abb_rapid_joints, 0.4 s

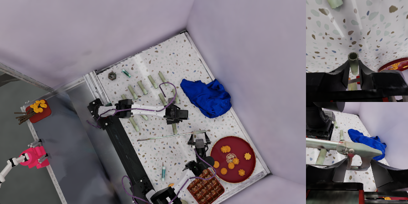R joints 3 104 60 29 -57 -30, 460 -146 175, 48 87 -14, 86 -42 30, 70. L joints -36 132 120 -70 -2 -103, 379 -10 78, 12 -5 -99, 91 -39 13, 25. Camera 219 -13 1434, 9 13 -99, 84 -54 0
T_ROB_R: MoveAbsJ [3.2,103.7,59.9,28.5,-56.9,-30.4], vmax, fine, tool0;
T_ROB_R: g_MoveTo 69.7;
T_ROB_L: MoveAbsJ [-36.2,132.4,119.8,-69.8,-1.8,-102.9], vmax, fine, tool0;
T_ROB_L: g_MoveTo 25.0;

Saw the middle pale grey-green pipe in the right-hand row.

T_ROB_R: MoveAbsJ [3.2,103.7,59.9,28.7,-56.9,-30.4], vmax, fine, tool0;
T_ROB_R: g_MoveTo 30.1;
T_ROB_L: MoveAbsJ [-29.3,122.6,105.5,-69.7,0.9,-108.6], vmax, fine, tool0;
T_ROB_L: g_MoveTo 0.0;
